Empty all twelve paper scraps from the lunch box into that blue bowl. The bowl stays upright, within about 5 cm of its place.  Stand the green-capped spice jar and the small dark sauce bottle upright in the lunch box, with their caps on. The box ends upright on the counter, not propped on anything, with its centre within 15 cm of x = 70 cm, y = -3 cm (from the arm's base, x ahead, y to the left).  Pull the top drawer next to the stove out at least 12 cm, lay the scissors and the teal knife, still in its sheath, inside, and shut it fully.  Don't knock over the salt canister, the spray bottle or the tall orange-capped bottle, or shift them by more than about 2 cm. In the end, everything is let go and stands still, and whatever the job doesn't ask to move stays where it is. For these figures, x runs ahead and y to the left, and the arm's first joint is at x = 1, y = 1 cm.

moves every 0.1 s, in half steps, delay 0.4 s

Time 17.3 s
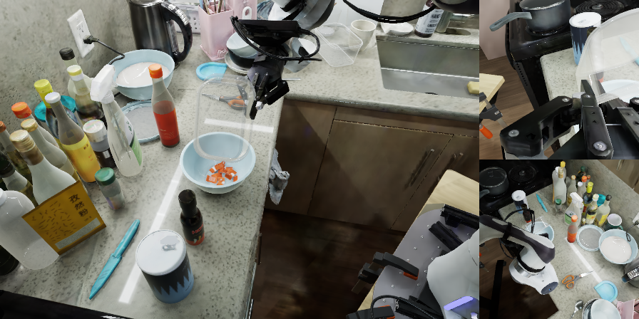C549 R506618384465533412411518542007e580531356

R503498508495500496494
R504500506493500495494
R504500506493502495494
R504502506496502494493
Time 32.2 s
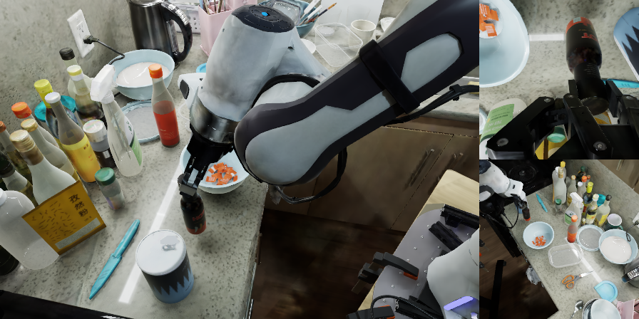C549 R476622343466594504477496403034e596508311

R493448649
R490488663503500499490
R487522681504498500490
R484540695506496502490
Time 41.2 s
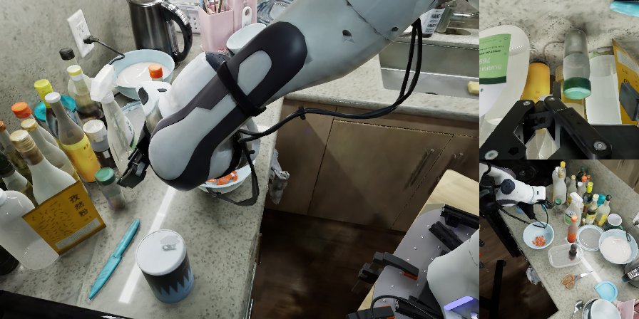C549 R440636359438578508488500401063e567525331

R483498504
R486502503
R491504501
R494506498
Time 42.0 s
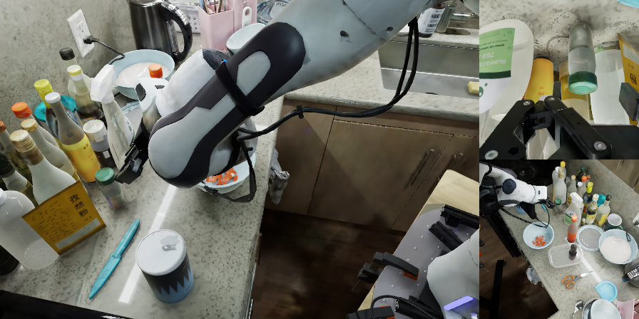C549 R438635361437577508487500401063e566526331

hold
hold
hold
hold
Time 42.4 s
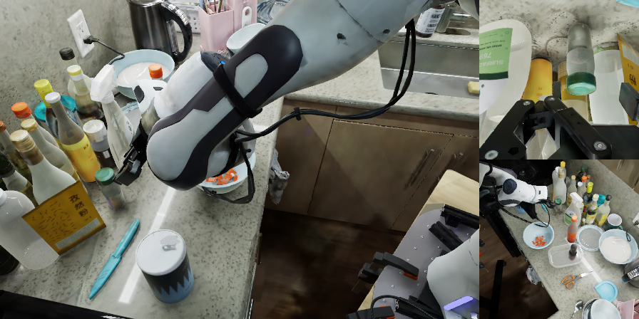C549 R437635360437577508487500401063e565527331

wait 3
R496506499
R489514500
R471536504
R453556506
R441570510
R434580511
R436574512
R440564512
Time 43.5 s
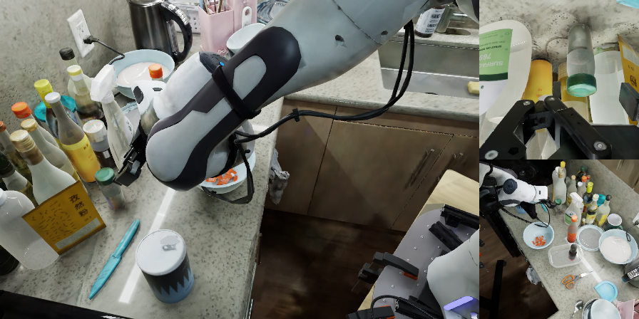C549 R437637360438578508488501401063e564528331

R451548511
R458536510
R469524508
R478516507
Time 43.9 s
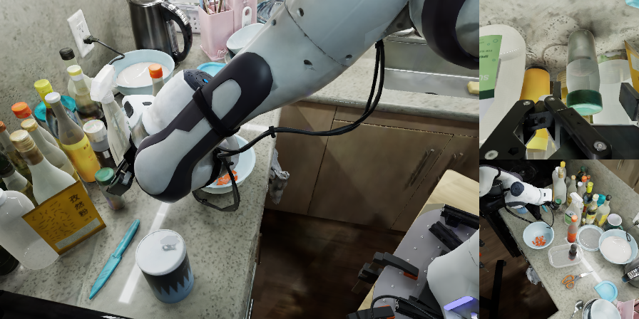C549 R430647361439579507488500401063e557535333

R485512507
R489510507
R490510505499502502460
R490512505499502502460
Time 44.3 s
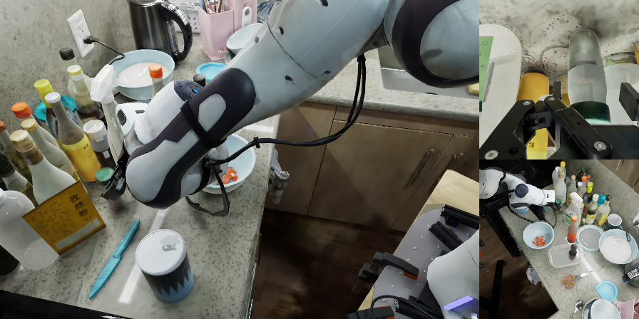C549 R426650361438578507488500401063e553540334

R492510503499502502460
R492508503502500501460
R495504502502500501460
R499504502502500501461
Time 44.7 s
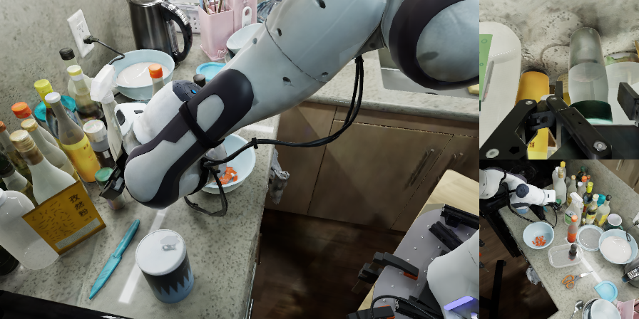C549 R425651362438578507488500401051e553540334

R502504501500500500461
R502504501500500500461
R502504501
R502504501
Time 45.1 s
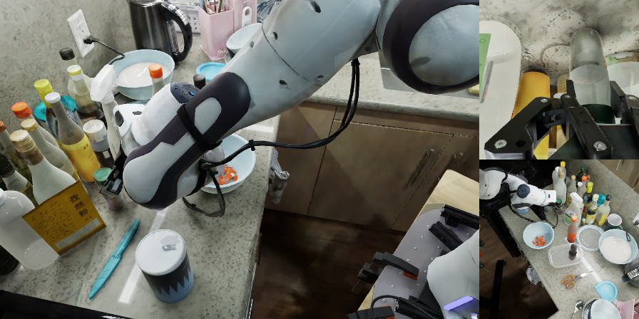C549 R424651362438578508488500401039e552542334

R502504501
R502504501
R503504499
R503504499
R503504499
R513480499
R526458499
R563410509501500496490
R602362519502500494490
R642326532504500491490
R675312540501498485490
R693320539500498483490
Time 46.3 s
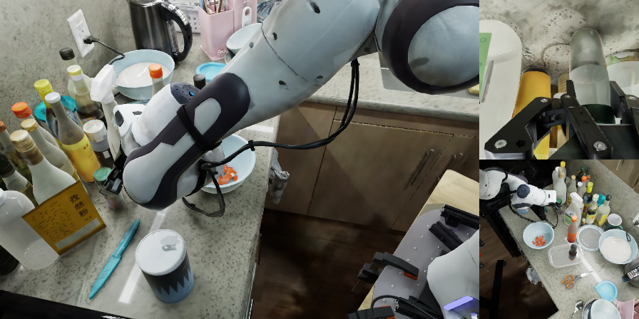C549 R425651363438578508487500401039e553540334

R698332536503496482490
R691358538504494484490
R679380540502492488490
R664418560501490492490
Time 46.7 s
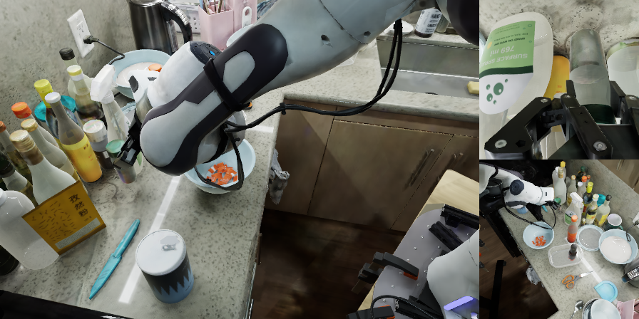C549 R437633371439579511486502401039e565527332

R646448577499486497490
R625488600497484501490
R604516614495480507490
R581546627496478511490
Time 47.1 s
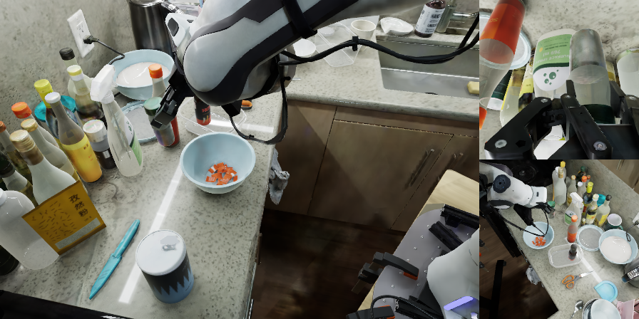C549 R463613382445583511487505401039e586513325

R558564635494476515490
R532566632494478517490
R512564626495478519490
R496542601495482519490
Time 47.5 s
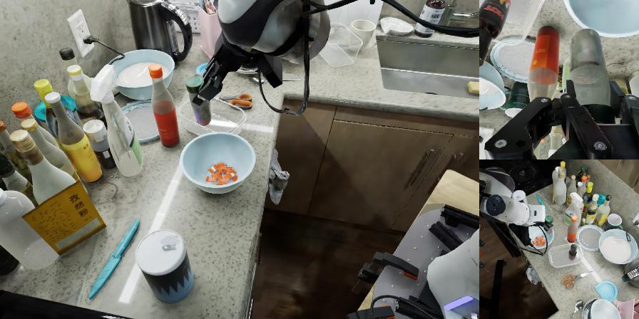C549 R482617401445583507492503400039e591512327

R487522580497484518490
R479494550498486516490
R476476529501490515490
R471456502501492513490
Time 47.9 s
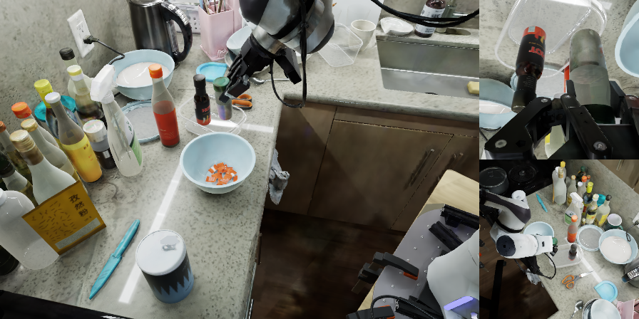C549 R491630418443582501499500400039e588516338

R470446484500494511490
R472446479500496511490
R475448480500496511490
R479450481500496511490
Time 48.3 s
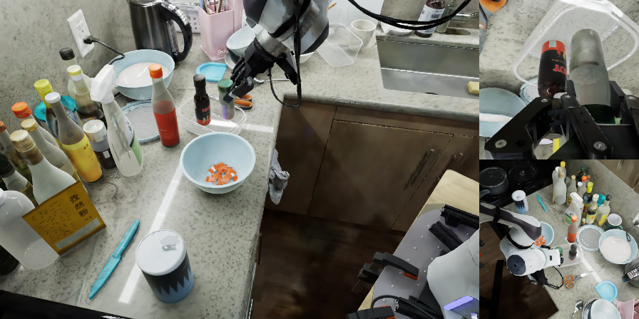C549 R492637427441581498503499400038e585522347

R482450485500498511490
R484450485500498511490
R484452485500498511490
R488456487501496509490
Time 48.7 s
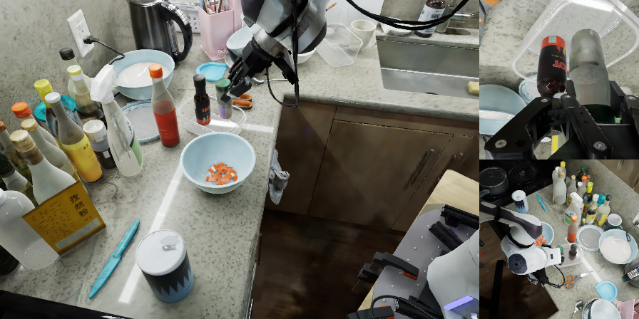C549 R490636426441580498504500400038e585522347

R494468487500496506490
R499484491
R505500493
R508510497
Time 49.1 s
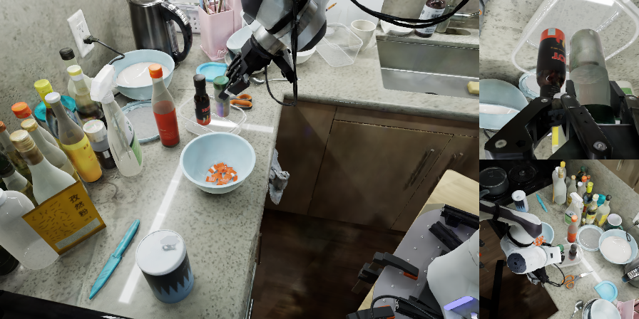C549 R489633426438579498503500400038e585521346

R509512499
R506508500
R503504503
R502500505
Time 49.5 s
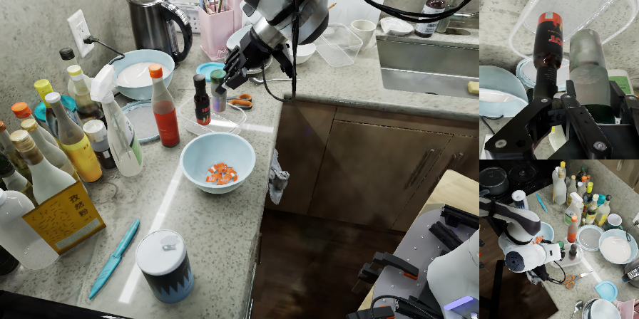C549 R487629425436577497505500400038e586520344

R502500507
R500500506
R500500504
hold
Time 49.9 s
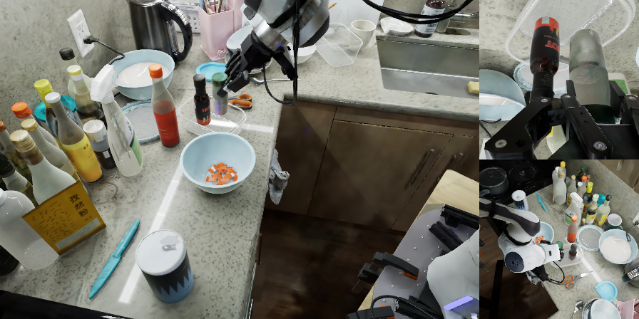C549 R488630424437577496505499400038e586520344

hold
hold
hold
hold
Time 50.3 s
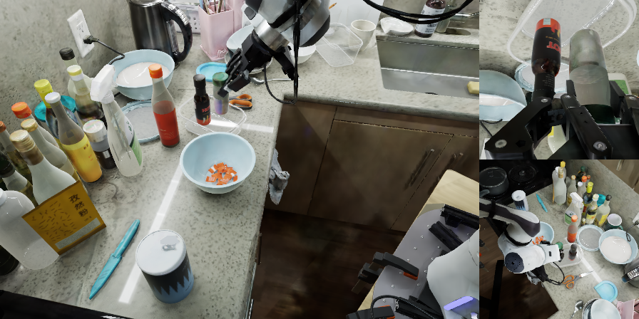C549 R489630424437577497505500400038e586520345

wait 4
R499510502
R501522503
R501550503
R503576503
R503590503
R502594505
R497580507
R493564508
R489546511
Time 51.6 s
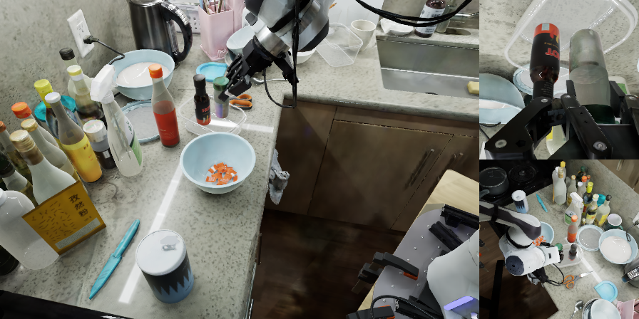C549 R489635424436577496506499400038e585521346

R489536511
R491524512
R492516510
R494510511
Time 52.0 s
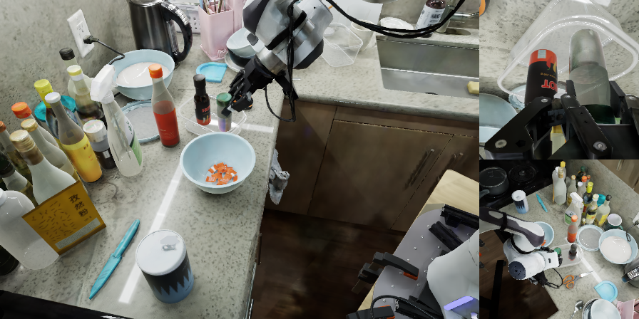C549 R490646423437577495506498400038e583525351

R495508509
R495508507
R497506503
R497504501501500498525
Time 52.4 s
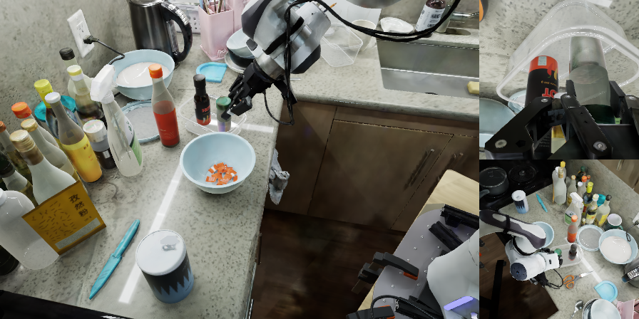C549 R490649424437577495506499400038e582527352

R499502502501500498525
R500500500500500500525
R501502498500500500518
R503504497501500498509
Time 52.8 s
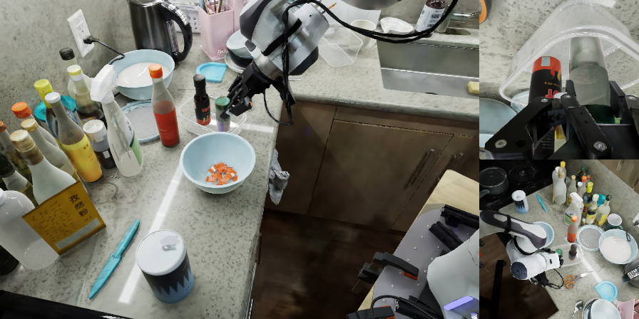C549 R489650425437577497505500400038e582528353

R504504495
R504504495
R504504495
R504504495
